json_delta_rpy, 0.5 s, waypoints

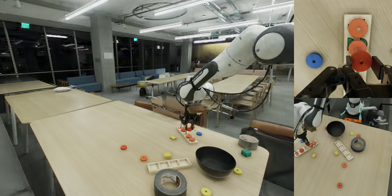R 597 -230 71, 2 -1 -100, 57 82 0, 36. Camera 189 554 508, 69 -68 -26, -71 -71 -1

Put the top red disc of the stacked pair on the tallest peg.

{"arm": {"position": {"x": 75.8, "y": -54.3, "z": 31.9}, "rotation": {"roll": 0.4, "pitch": 1.0, "yaw": 0.0}, "grip": 0.23}}
